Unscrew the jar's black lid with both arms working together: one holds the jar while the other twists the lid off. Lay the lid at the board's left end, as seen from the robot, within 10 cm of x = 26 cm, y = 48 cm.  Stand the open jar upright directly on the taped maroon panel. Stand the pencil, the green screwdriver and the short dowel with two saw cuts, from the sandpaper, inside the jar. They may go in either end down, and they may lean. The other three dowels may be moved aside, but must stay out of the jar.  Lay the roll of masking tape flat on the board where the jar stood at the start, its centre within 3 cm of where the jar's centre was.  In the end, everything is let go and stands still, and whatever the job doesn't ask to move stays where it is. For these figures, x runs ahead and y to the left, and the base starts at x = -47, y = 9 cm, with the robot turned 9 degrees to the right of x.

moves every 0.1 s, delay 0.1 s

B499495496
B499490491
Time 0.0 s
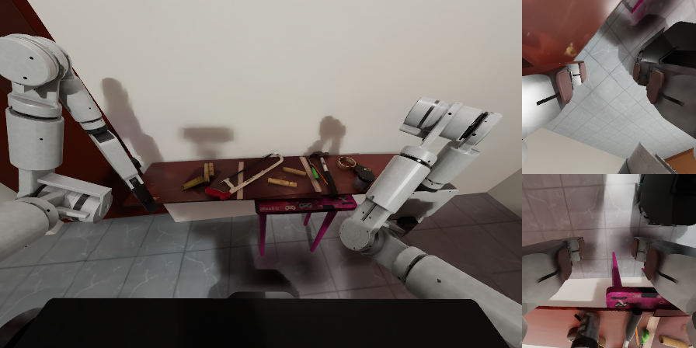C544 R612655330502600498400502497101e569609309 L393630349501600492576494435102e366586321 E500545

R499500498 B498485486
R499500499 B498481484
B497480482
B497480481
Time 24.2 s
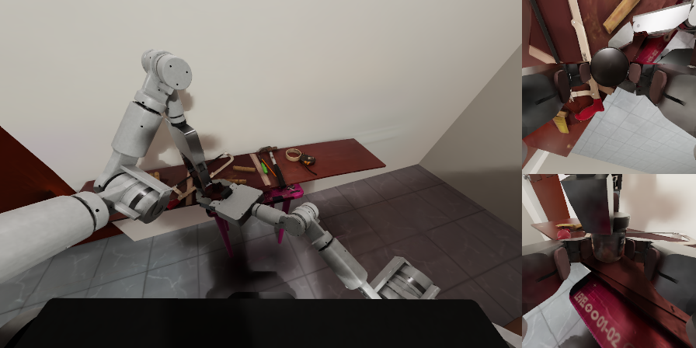C545 R437648376422528557560504580057e586645267 L434638377500600502574502433069e407584325 E500545

L502501499500449499500e511503497
L502501499500448499500e508502498
R500499500500500500505 L500500500500448500500
L502500499500449499500
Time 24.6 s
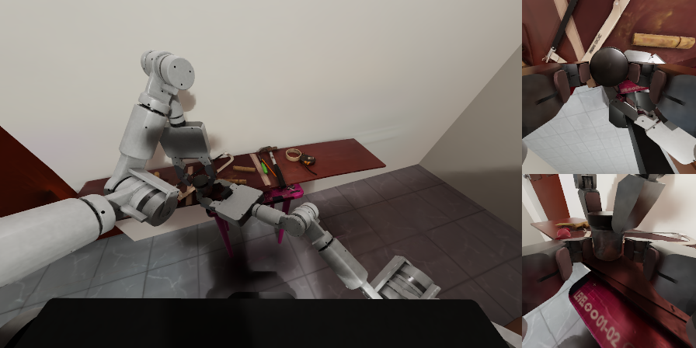C545 R437649376422528557560503580058e586644267 L433638377499600502600501507069e413586323 E500545

L503500499500449499500
L502501499499448499500e510500497
L502500499500448499500e506500498
L500500500500449500500
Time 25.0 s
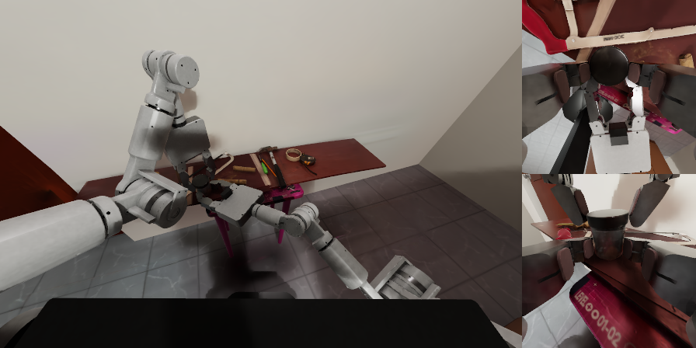C545 R437649376422528557560503580058e587644267 L434638377499600501564499577069e420586321 E500545

L501500500500449499500
L502497499500472499500
Re503498505 L503494499500494499500e491496504
Re503498505 L501492500e483496507
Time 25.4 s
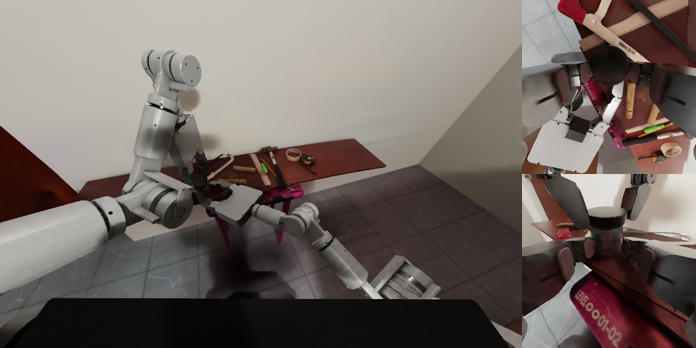C545 R437649375422528556559503580058e587644267 L434637377500600501514499599069e425586320 E500545

L497493501
L498494501
L499494500
L500495500e485496505
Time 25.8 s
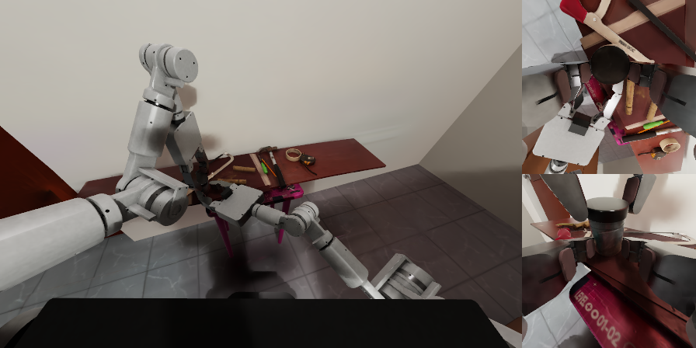C545 R439648375422528556559503581058e589644269 L436634377500600501514498599069e422584321 E500545

R500500500500500500507 L500496500e481496506
R500500500500500500507 L497496501
L499496501
L500497501
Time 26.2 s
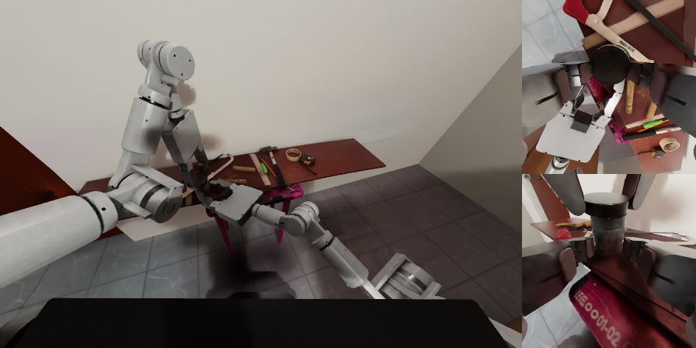C545 R439648375422528556559503581064e589644269 L436632377500600501514499599069e418582323 E500545

L500497500e486495504
L500497500e483495505
L497497501
L499497501
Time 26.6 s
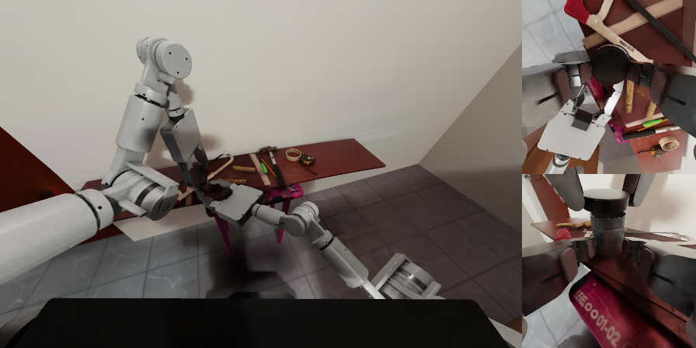C545 R439648375422528556559503581064e589644269 L436631377500600501513499599069e414581324 E500545

L500498500
L500498500e489495503
L500497500e486494504
Re503498505 L498497501
